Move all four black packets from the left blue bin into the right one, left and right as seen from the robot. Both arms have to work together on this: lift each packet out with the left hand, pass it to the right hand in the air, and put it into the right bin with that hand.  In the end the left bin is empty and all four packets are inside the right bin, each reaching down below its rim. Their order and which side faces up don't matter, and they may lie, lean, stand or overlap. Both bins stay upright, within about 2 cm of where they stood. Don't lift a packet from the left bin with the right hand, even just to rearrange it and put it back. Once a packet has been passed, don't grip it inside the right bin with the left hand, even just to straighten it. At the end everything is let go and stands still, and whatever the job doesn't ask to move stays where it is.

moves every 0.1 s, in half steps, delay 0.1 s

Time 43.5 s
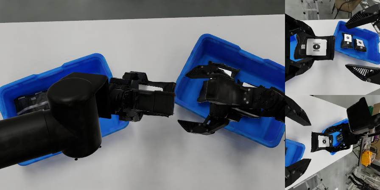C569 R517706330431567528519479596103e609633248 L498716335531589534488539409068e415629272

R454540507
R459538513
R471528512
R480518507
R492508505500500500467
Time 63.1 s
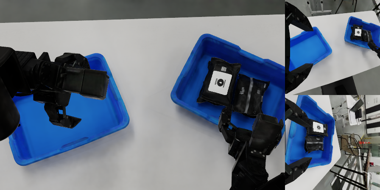C569 R567723328527555579595500468097e593648215 L465695327528595515482521404103e391612261

R491424457
R494446466
R499476480
R499494490
R502502496
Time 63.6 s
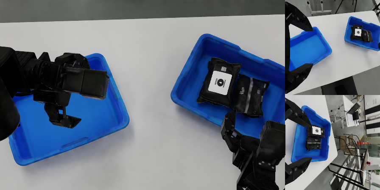C569 R565709320526555579595500469097e601642209 L465695327528595515482521404103e391612261

R502502496
R502502498
R502502498
R502502498
hold
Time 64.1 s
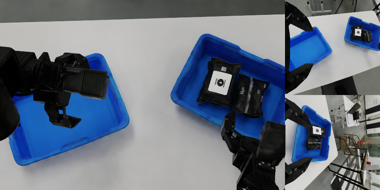C569 R565709320526555579595500469097e601642209 L465695327528595515482521404103e391612261

hold
hold
hold
hold
hold
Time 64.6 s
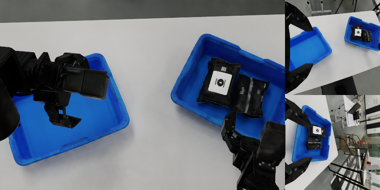C569 R565709320526556579595500469097e601642209 L465695327528595515482521404103e391612261

hold
hold
hold
hold
hold
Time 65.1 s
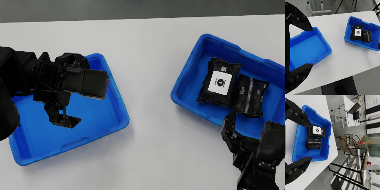C569 R565709320526556579595500469097e601642209 L465695327528595515482521404103e391612261

done
